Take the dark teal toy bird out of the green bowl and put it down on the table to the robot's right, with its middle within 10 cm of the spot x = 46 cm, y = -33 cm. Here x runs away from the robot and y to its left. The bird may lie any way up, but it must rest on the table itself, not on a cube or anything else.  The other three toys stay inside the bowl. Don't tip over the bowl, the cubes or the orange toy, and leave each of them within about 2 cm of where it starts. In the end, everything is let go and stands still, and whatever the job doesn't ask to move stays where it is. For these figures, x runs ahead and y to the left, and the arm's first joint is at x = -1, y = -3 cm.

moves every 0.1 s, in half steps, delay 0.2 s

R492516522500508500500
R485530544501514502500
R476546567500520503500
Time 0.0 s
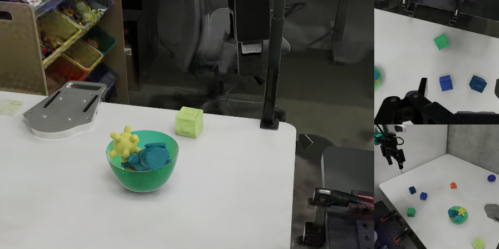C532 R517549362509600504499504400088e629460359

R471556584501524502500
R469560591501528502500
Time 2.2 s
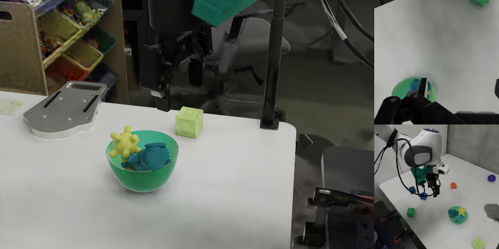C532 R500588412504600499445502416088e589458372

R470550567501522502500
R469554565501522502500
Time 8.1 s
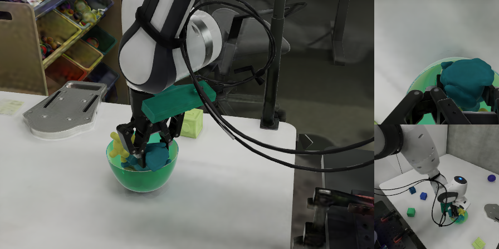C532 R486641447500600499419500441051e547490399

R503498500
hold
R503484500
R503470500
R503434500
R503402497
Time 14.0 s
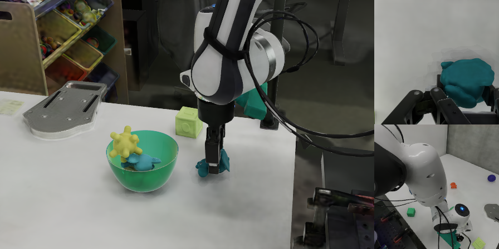C532 R518655462502600498482498402051e559495418

R498504504
R501504502
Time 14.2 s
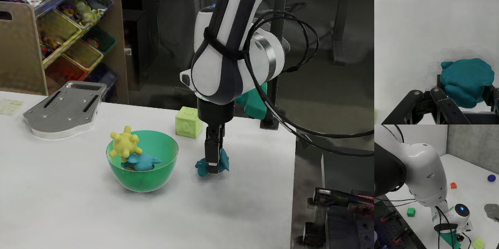C532 R518655463501600498483498402051e559495418

hold
hold
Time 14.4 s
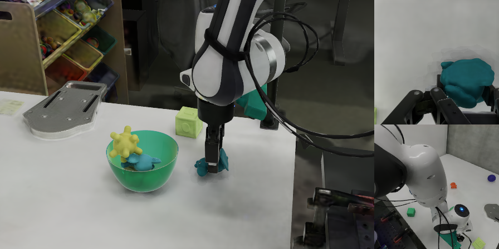C532 R518656464500600499483499401051e559496418

hold
R500498497
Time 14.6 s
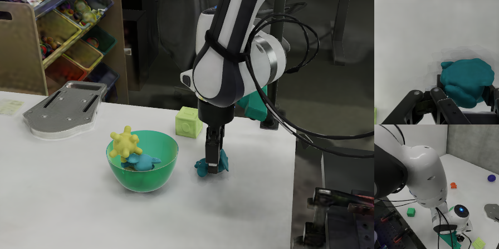C532 R518656464500600499484499401051e559496418

R500498497
R502498499
R502498499
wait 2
R502496499500500500537
R502494499500500500537
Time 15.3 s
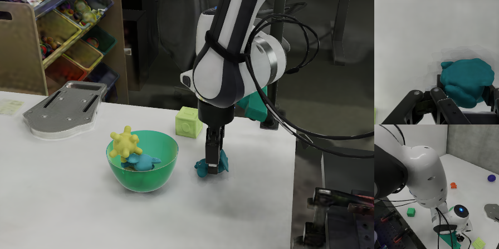C532 R518656463500600499484499401051e559496419

R502492499500500500537
R500490500500500500529
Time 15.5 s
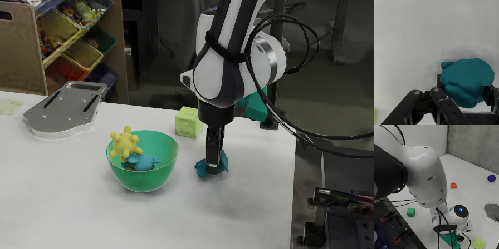C532 R518656463500600499484499401055e559496419

R500480500500500500519
R502468499500500500510
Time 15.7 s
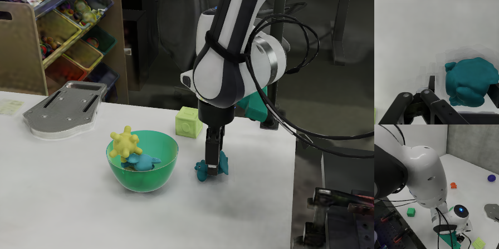C532 R518656463500600499484499401074e559496419

R502434499
R503402497
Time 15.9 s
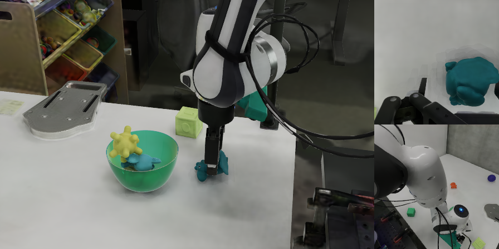C532 R518656464500600500484500401088e559496418

R505368493
R509344489
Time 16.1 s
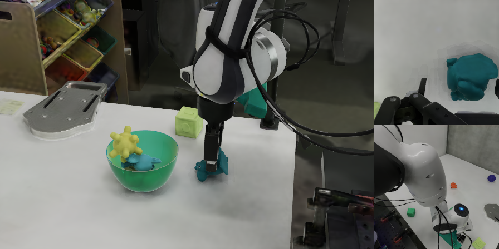C532 R517653464499600501484500401088e560493417

R511376485
R514418483
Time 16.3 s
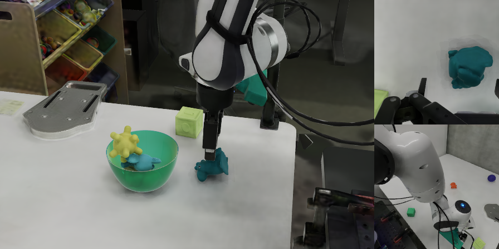C532 R516645465499600501484501401088e562488414

R515462480
R515490480495502497500
